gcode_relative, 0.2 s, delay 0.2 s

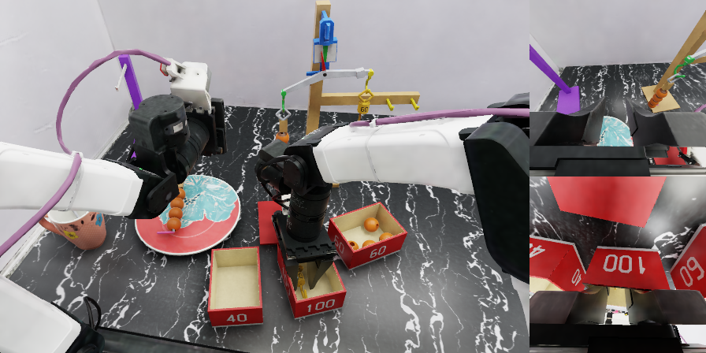R 208 10 25, -7 8 -99, 36 -93 -10, 27. L 413 208 187, 100 -3 -6, -3 -100 0, 41. Camera -106 12 552, 72 13 -68, 16 -99 -2

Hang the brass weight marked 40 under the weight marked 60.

T1 G91 G1 X0.6 Y1.2 Z1.0 A0.1 B-0.3 C-0.4 S0.0
T2 G91 G1 X0.0 Y0.0 Z0.0 A0.0 B0.0 C0.0 S41.5
